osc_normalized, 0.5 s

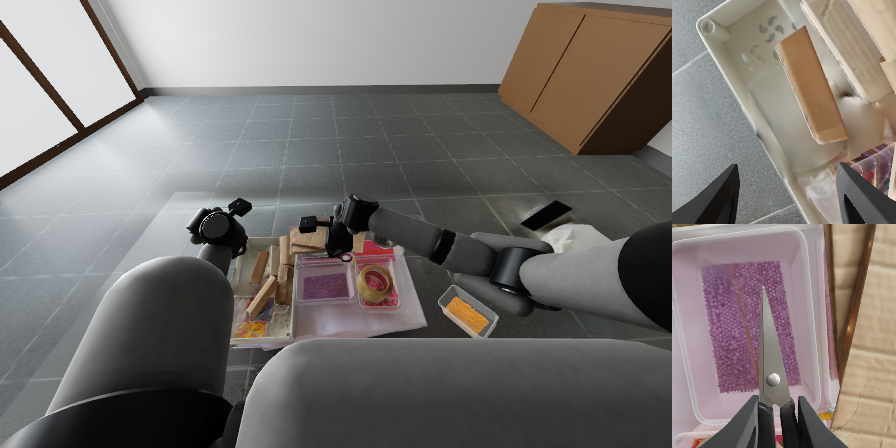R 474 79 354, -1 27 -96, 100 -3 -2, 20. L 469 348 383, 36 -2 -93, -42 -90 -14, 49. Base. Camera 64 59 894, 69 1 -72, 1 -100 -1

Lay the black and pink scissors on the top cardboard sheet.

[0.529, 0.011, -0.024, 0.028, 0.012, -0.097, 1.00, 0.000, 0.000, 0.000, 0.000, 0.000, 0.000, -0.11, 0.000, 0.000, 0.000]
